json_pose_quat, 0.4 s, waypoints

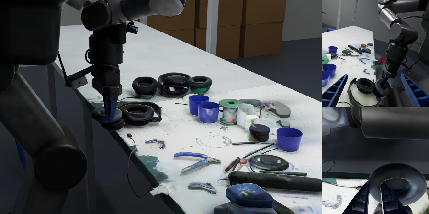R 158 -54 53, -2 -3 -100, -7 100 -2, 17. L 271 183 252, 0 -100 0, -95 0 31, 94. Camera -140 -1176 513, 35 87 -35, 93 -37 0
{"right": {"position": [0.158, -0.054, 0.053], "rotation": [0.009, 0.034, -0.999, 0.013], "gripper": 0.017}, "left": {"position": [0.271, 0.183, 0.252], "rotation": [0.574, 0.573, -0.415, 0.412], "gripper": 0.094}}

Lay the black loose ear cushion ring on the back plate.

{"right": {"position": [0.159, -0.055, 0.054], "rotation": [0.008, 0.033, -0.999, 0.014], "gripper": 0.038}, "left": {"position": [0.272, 0.183, 0.252], "gripper": 0.096}}
